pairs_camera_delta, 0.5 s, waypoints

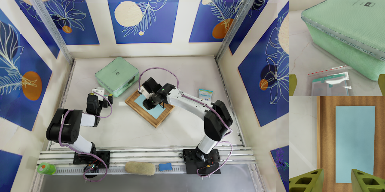R 25 42 935, -29 23 93, 67 -65 37, 30. L -272 -8 1034, 3 -58 81, 100 9 3, 93. Camera 965, -2 -50 -86

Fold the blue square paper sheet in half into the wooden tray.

R: position x=+8 y=+1 z=-17 rotation rx=-0.8 ry=+0.8 rz=-0.3 grip=+1 | L: position x=+0 y=+0 z=+0 grip=+1
